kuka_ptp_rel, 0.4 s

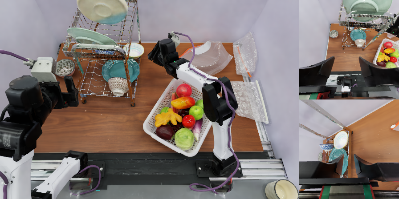R joints 29 121 94 -1 9 46, 534 -15 159, 84 28 -47, -5 -81 -58, 37. L joints -10 46 88 -68 -9 -4, 184 296 387, 90 0 -43, 0 -100 -1, 86. Camera -171 13 954, 49 -1 -87, 0 -100 1

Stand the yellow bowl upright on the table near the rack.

R: PTP_REL {A1 -0.33, A2 9.25, A3 9.74, A4 -0.40, A5 -0.48, A6 0.01}
R: GRIP(36.1)
L: PTP_REL {A1 0.32, A2 0.03, A3 0.03, A4 -0.24, A5 0.48, A6 0.28}
